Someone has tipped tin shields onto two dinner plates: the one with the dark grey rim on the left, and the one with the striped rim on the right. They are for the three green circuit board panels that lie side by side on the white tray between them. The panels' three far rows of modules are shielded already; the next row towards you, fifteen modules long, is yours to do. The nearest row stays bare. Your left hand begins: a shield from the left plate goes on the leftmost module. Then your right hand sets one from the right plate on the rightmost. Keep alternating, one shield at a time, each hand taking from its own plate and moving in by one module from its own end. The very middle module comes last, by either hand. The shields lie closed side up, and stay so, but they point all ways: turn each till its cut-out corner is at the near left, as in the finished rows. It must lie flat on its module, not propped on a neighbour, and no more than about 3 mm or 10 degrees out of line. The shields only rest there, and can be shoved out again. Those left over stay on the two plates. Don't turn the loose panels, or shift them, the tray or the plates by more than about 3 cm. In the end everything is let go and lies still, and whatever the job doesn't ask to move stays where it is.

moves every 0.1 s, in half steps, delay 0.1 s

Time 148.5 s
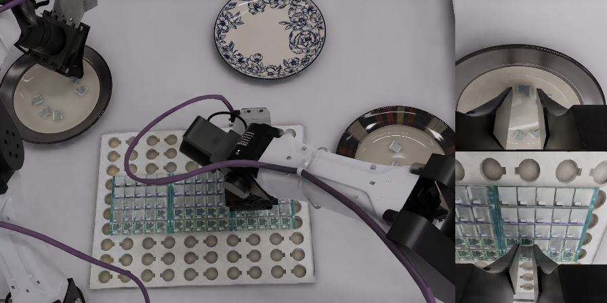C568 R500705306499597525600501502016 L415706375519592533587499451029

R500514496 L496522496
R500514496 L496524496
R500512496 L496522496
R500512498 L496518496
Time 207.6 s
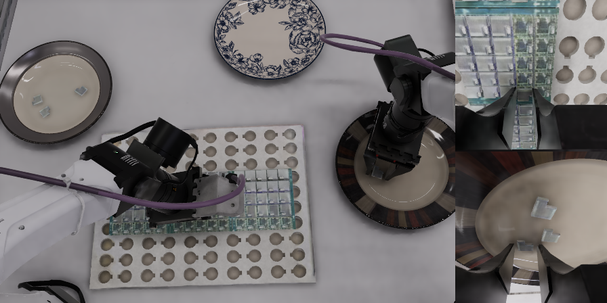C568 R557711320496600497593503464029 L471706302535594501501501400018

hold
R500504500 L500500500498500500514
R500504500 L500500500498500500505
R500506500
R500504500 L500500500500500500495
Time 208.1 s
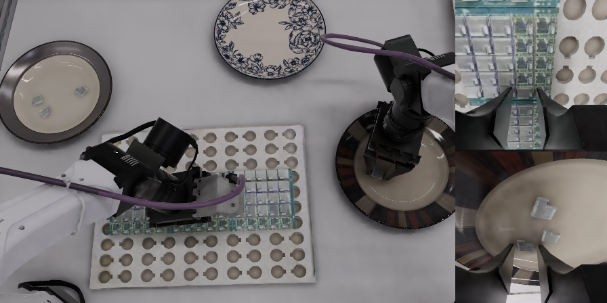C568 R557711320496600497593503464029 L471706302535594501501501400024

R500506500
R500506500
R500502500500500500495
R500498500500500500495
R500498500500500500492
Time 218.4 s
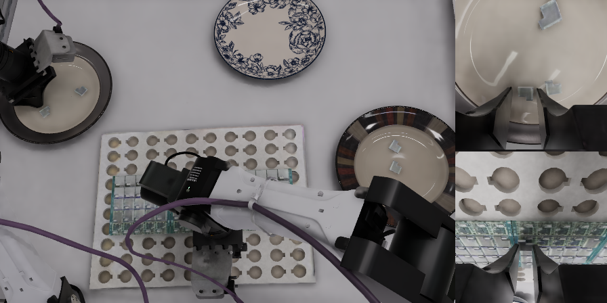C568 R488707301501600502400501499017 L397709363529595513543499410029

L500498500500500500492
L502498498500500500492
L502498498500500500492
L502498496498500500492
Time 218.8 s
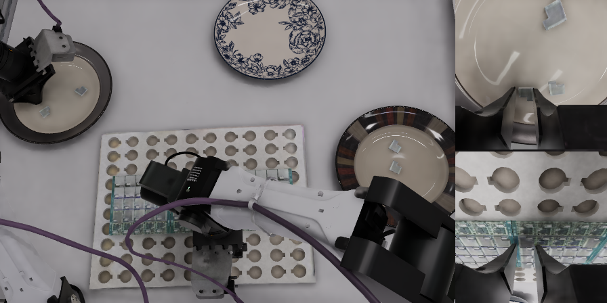C568 R488707301501600502400501499022 L397709364528595514543501410018

L504498494498500500492
L504498494498500500493
L502498494498500500495
L502498494498500500495
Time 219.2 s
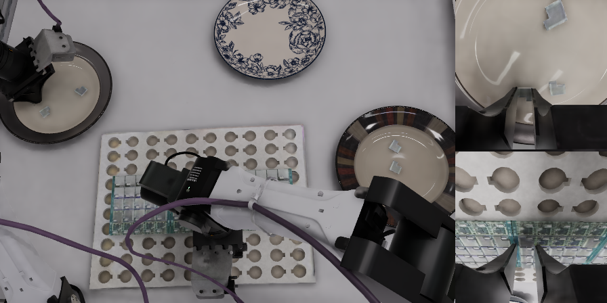C568 R488707301501600502400501498022 L397709364528595514543501410016

L502498494498500500506
L502498494
L502498494
L502498494
L502498494
L502498496
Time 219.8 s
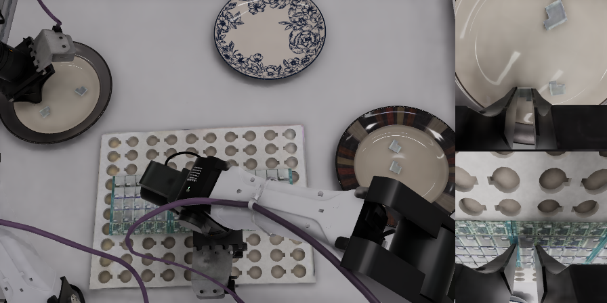C568 R488707301501600502400501498022 L397709364528595514543501410016

L502498496
L502498496
L502498496
L502498496
L502498496
L502498496
L500498496
R498486502502500504500 L498480500502500500500
R494472502504500508500 L496462504506500502500
R492462504504502510500 L497444510512500505500
R486448507507502514500 L493424520518498507500
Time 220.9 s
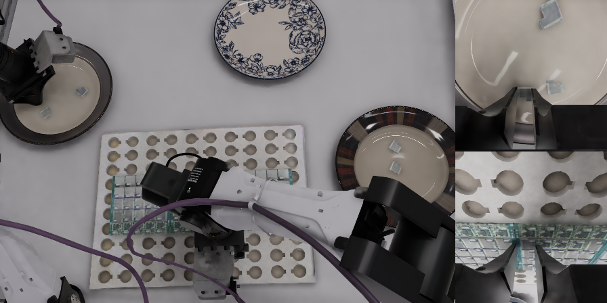C568 R489708300502600501400502498022 L398709361530595511542497409016

R489438511507510516500 L497406526526494509500
R497434510507520514500 L501392528531488510500
R513440511504538510500 L519396515528478509500
R529448515500554506500 L532406506526470507500
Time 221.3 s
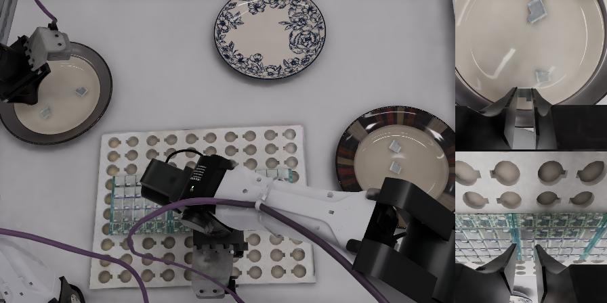C568 R489704301499600503400499501022 L398701359528595514544500410016

R545456518498574502500 L552426497522460503500
R553456519498588502500 L562440495520452501500
R565456527498608502500 L570452491520444501500
R572454530500620504500 L573458486522438501500
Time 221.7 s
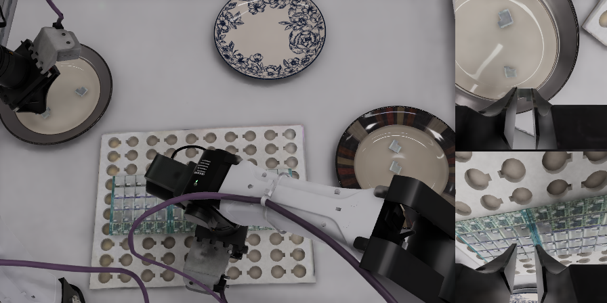C568 R496703302504600500406503534022 L410694348526595516560497420016

R576454534502632506504 L581464484524434501500
R580456534502640508500 L587466488528430501500
R588460536504650510505 L592472491530428501500
R594466533502658508500 L596478491530426501500
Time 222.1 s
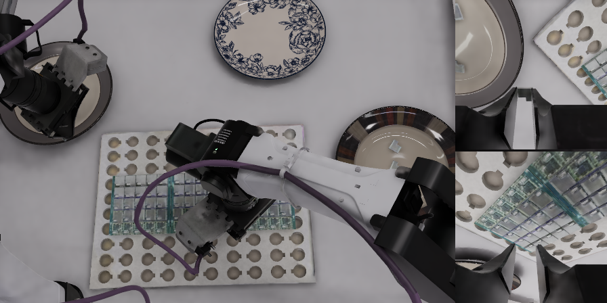C568 R508700308504600500443503582026 L425693334520596519578496438016

R600472531502664508500 L598484489528428499500
R598474533502668510500 L602486489528428499500
R600478529504668510500 L601488487526432497500
R594476531507670512500 L603490485526434497500
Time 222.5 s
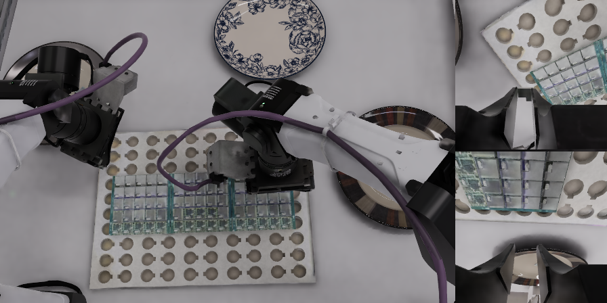C568 R527699313506600497515502599028 L441695321511597522591498459016

R588478532507668512500 L601494487524438497500
R584480534509666512500 L601498487524442497500
R580488532509660512500 L598500491524446497500
R578494530508654510500 L594504493526450495500
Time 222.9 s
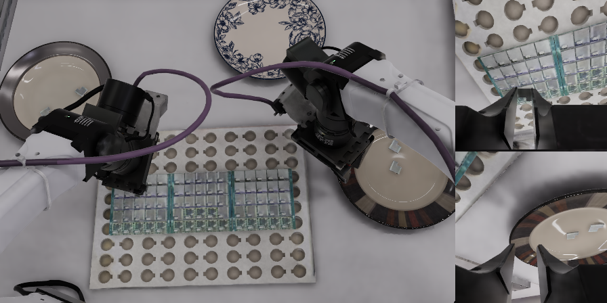C568 R545698317504600495581500559028 L456698309503598522597502477016

R570504529508644510500 L588502500528454493500
R564510529510634507500 L582502504528458491500
R551518527510620505500 L573502514528462491500
R545520528510608505500 L565504521525468489500
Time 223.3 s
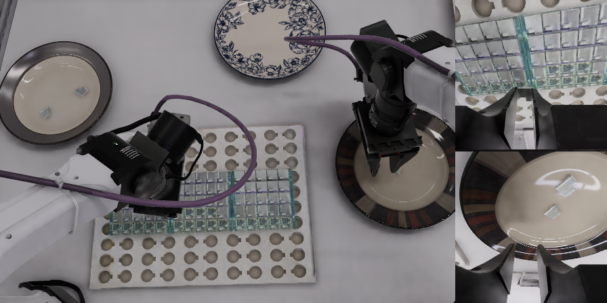C568 R559702318503600492600497498028 L466700301497597525599505489016

R532518530512590505500 L552506529524474491500
R526516531514576505500 L542506534521480489500
R512508531514554505500 L534500540521484489500
R503502530514538505500 L532496544521488489500
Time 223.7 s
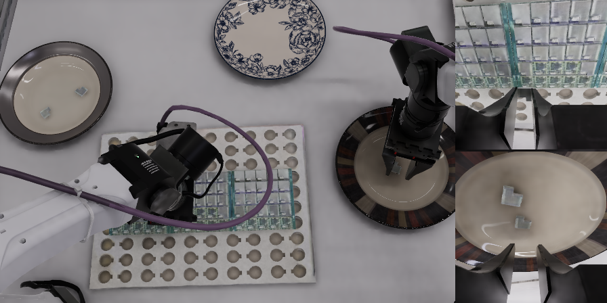C568 R564706318502600492593496465028 L468702299495597525600506497016

R496494530514524505500 L532494544521492489500
R495490526512516505500 L532492544521494489500
R495488522510512505500 L532492544521494489500
R497488520510510505500 L530492541519496489500
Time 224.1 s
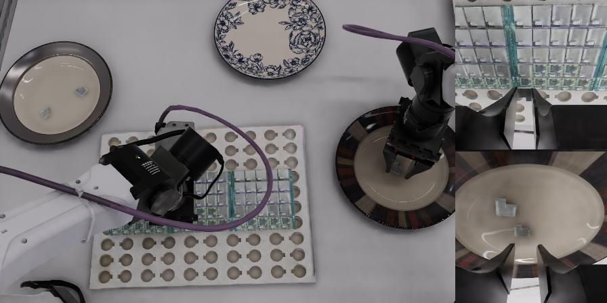C568 R565707319500600494590497456028 L469702300494596528600506500017

R497488518510510503500 L526494535516496491500
R497488518510510503500 L521494527512498491500
R497488516508508504500 L517494519508500494500
R499490512506506504500 L513494513506500496500
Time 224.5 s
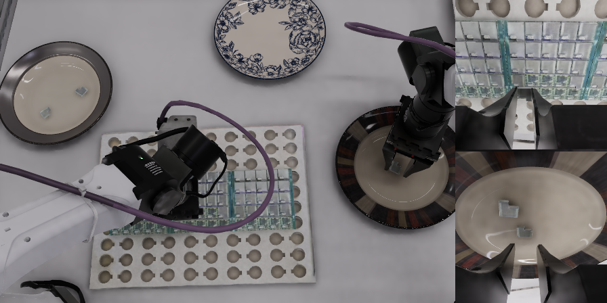C568 R564707321499600496588499453028 L471702304496594533600503502017

R498494506 L508494508
R498498504 L504494504
L502496502
L502496500
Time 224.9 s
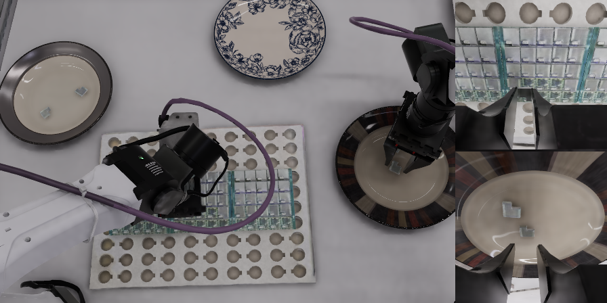C568 R564706322498600498587500451028 L472702304497594535600502502017

hold
hold
hold
L498500496
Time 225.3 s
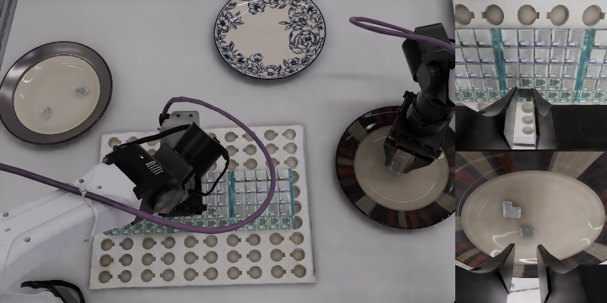C568 R564706322498600498587501451028 L473701305498594535600502502017

L498500496
L498500496
L496500498
L496500498
R504506504 L498508496
R506514506500502498500 L498516496498500498500
R506520508 L500524496
R506524508 L502530494
R506526504 L500534494
R506526500 L500534492
R508526498 L500526494
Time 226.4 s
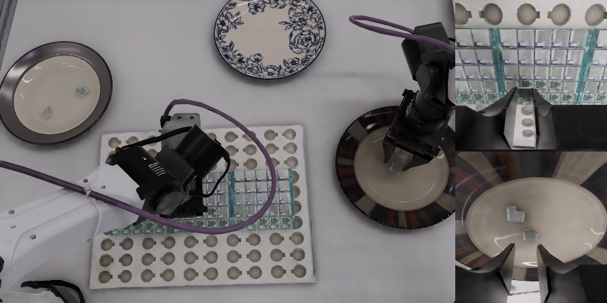C568 R564707323498600500587502451028 L473704304497594535600502502017

R508526494 L502522494
R508528492494502498500 L500518494
R508528492494504498500 L500518494
R509530490494502498500 L498518492
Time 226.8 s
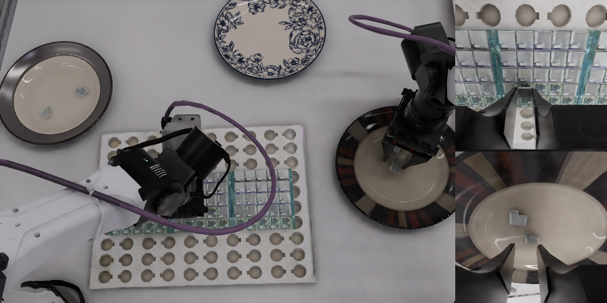C568 R564707324498600501587502451028 L473704305498594535600502502017

R509530490494502498500 L498516492
R509528488494502498500 L498514492
R509526490492504498500 L502508496
R509524490492502498500 L504502500
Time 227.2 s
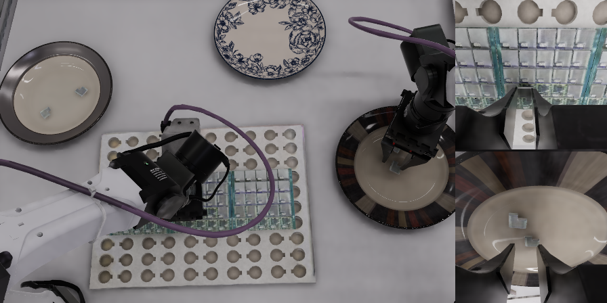C568 R564708324498600501587503451028 L472706304498594535600502502017

R509522490492502498500
R507520490494502498500
R506516492
R504510492
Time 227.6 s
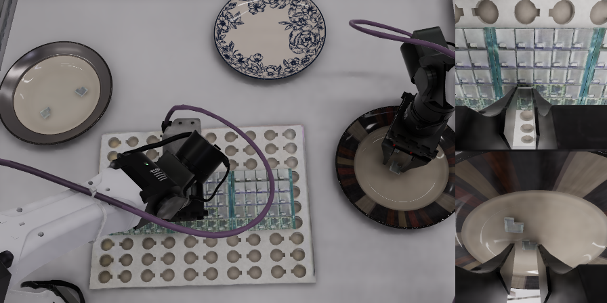C568 R565711323498600499587501451028 L473706304499594534600501502017

R502506496
hold
hold
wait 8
R500500500500500500495 L500500500500502500514
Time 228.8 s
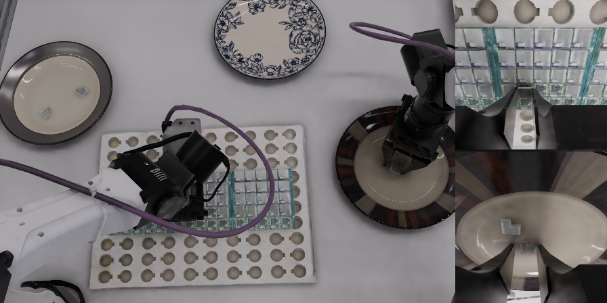C568 R565711323498600498587501451028 L473706304499594534600501502017

R500498500500500500495 L500500500500502500505
R500498500500500500492
R502498500500500498492 L500500500500502500495
R502498500500500498492
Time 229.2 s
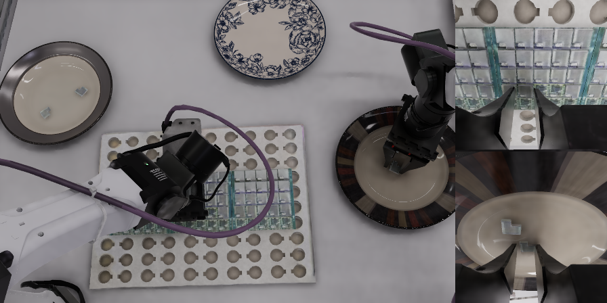C568 R565711323497600498587501450021 L473706304499594534600501502022

R500498500500500498492
R502498500500500498493
R502498500500500498495
R502498500500498498495
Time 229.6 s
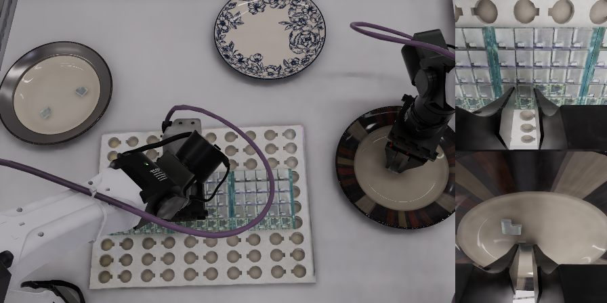C568 R565711323497600498587502450016 L473706304499594534600501501022

R502498500500498498506
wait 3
R500478510508500500500 L504484504506500496500
R499458518514500501500 L508468508511500489500
R497446522520498503500 L511458511513498487500
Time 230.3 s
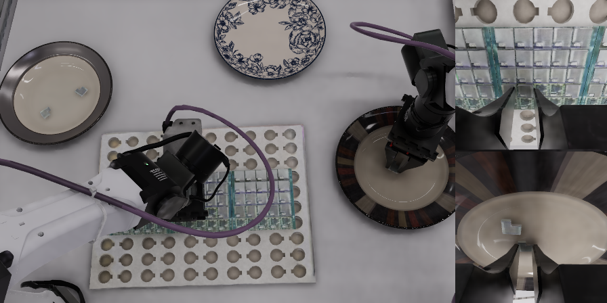C568 R565711323498600499587501450016 L473706304499594534600500501022

R493432528524498505500 L511450513515498483500
R481432523522488505500 L499456518511488487500
R473440515516476505500 L483466521506480492500
R456446504508456504500 L461470528498462498500
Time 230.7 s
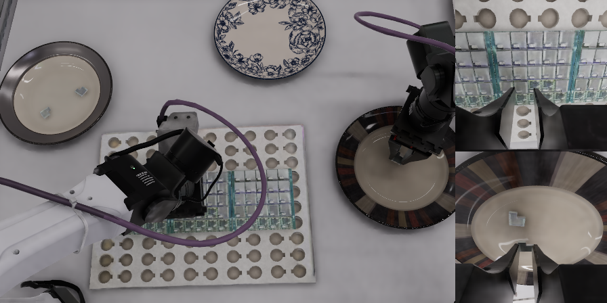C568 R565705325499600506587504451016 L474701306505592540600494502022

R440444499502438502500 L442466537494446500500
R422444494500416500500 L424464548490428502500
R415452486494402498500 L410470551486416505500
R411472472488386497500 L390486552482402507505
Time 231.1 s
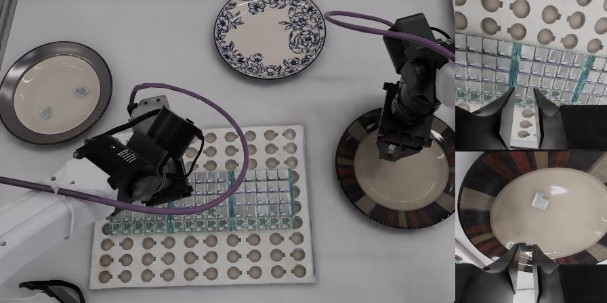C568 R556699325498600507598503482016 L465696312495593536595494530022

R408484463484376495500 L378496548480394509505
R402488461488362497500 L374496552484388507506
R394484463492354498500 L373494558488386507500
R386482468496346502500 L373492564492384504500
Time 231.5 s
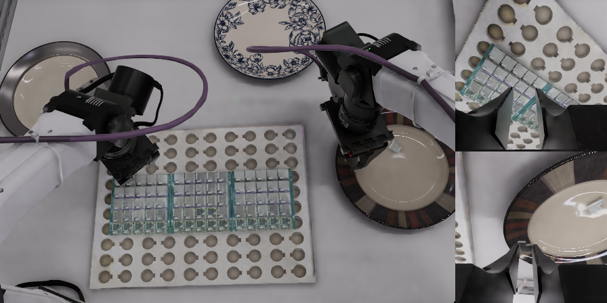C568 R543699319501600499594499535016 L450697321480595522573500568027

R382484470498342504500 L371492567494384504500
R382486470498338504500 L373492562494386504500
R384486470496336504500 L375492560494388504500
R384484470496336504500 L381496556494394504500
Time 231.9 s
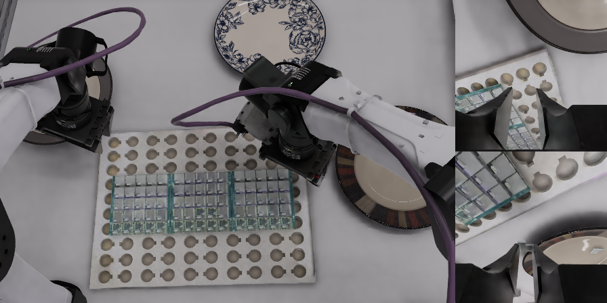C568 R523699312503600499535500594016 L429697335473596504519501598028

R386484470496338504500 L386500552494400504500
R390484469496342504500 L394510543494408504500
R392486469494346504500 L404514539492414502500
R397488473494352504500 L416520532494424502500
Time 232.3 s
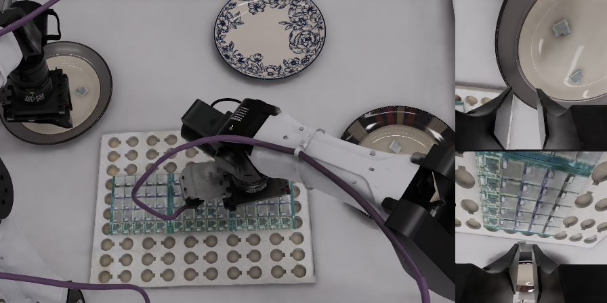C568 R508699307504600501462501592016 L413699347473596492475501597028

R401492473494358504500 L425522528494432500500
R409496475494368504500 L441522517494444500500
R413498474494376502500 L453520512494452498500
R419500476494390504500 L470514501494464498500
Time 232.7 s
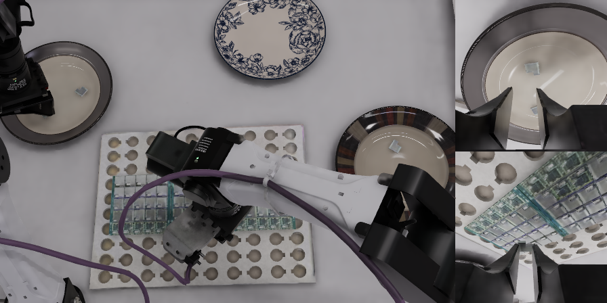C568 R497700305504600502419502558016 L403703353476596486452501588028

R425502478492400504500 L484510493494474498500
R439502479492416504500 L493502486492482500500
R445502481492430504500 L495498486494488500500
R457498482492450504500 L495498488494490500500
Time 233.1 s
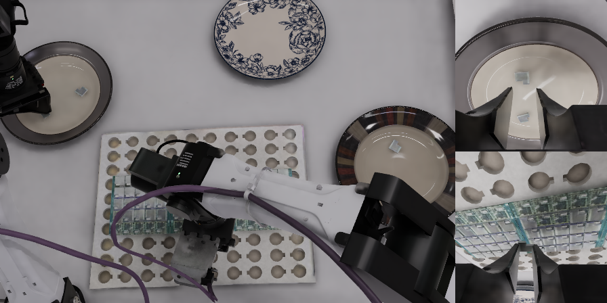C568 R488703303504600502401504514016 L400705354478596484443501582028

R465496482494464506500 L495498486494492500500
R473490483494476506500 L495498486494492500500
R479488485494484506500 L495498486492492500500
R481488485494490506500 L497498488494494500500
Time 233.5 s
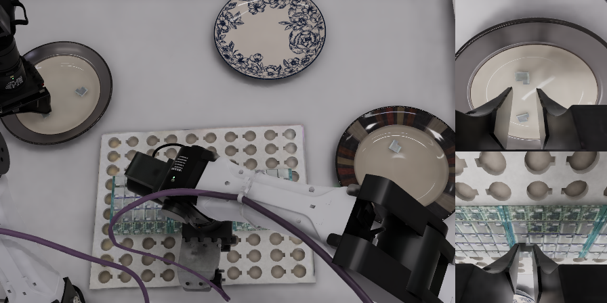C568 R486704303504600502400504503016 L401705354478596483442501582028

R481488485494492506500 L496498490494496500500
R483488485494494506500 L496500492
R483488487494494506500 L498498496
R487488489494496506500 L498500500
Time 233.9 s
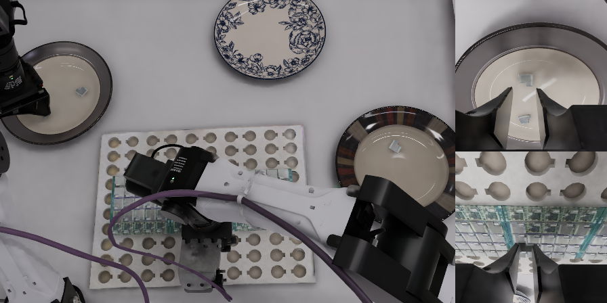C568 R485704303504600502400504500016 L400704353479596480440503580028

R492492490494498504500
R498494492
R500494496
R500496498
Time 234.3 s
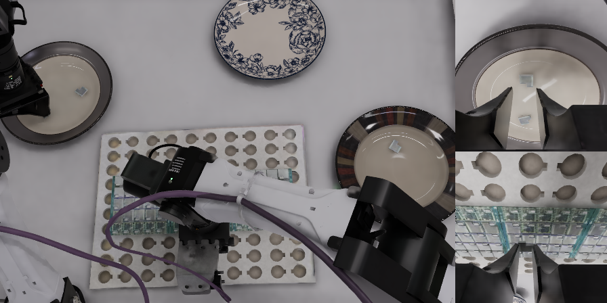C568 R484703301502600500400502498016 L400704353479596479440504580028

hold
R500496502
R500496502
R500496502
R500496502
R500496502
R500496502
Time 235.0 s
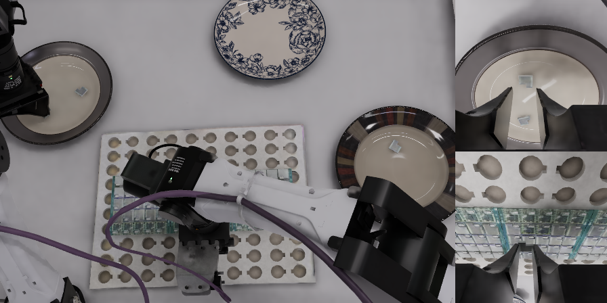C568 R484703301502600499400502498016 L400704353478595479440504580028

R500496502
R500496502
R498504500502502502500 L500506498502500500500
R498514498504502502500 L498512496
R498520496 L496518494504496500500
R498526492506500502500 L495522488
R500528492 L496518490
R500524496 L494512494504496502500
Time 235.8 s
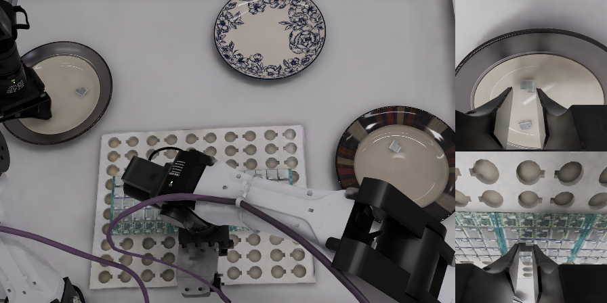C568 R483705300502600499400502497016 L400708351478595479440504580028

R500518502 L492504500506496502500
R502516504 L494502498504496502500
R506514502 L494502498
R506512502 L494502496
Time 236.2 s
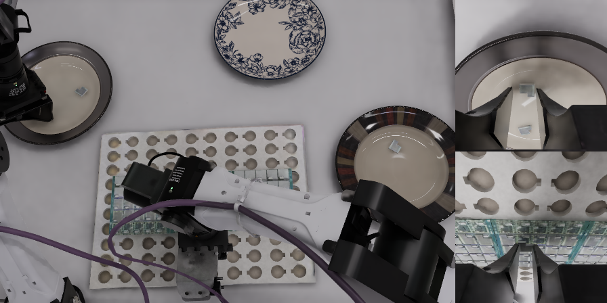C568 R482706300500600500400500497016 L400709352478595480440503580028

R508512502 L494504494
R508512502 L494506494
R508512502 L496508494
R506508502 L496510494
